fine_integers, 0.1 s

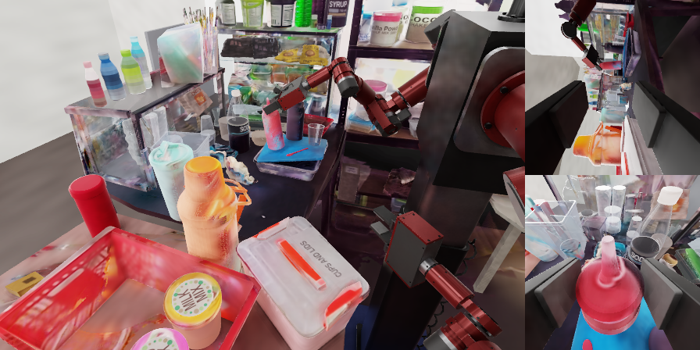R 564 -250 252, 83 6 -56, 6 -100 -1, 52. L 182 162 157, 60 -80 1, -3 -4 -100, 43. Camera 307 770 675, 22 -79 -57, -96 -26 -1
56435,-25017,25228,-27384,-812,-14552,5240,18222,16202,15705,-6656,18416,-18877,4269

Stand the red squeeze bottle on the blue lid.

56338,-25019,24502,-27332,-688,-14686,4812,18233,16203,15686,-6641,18418,-18862,4174
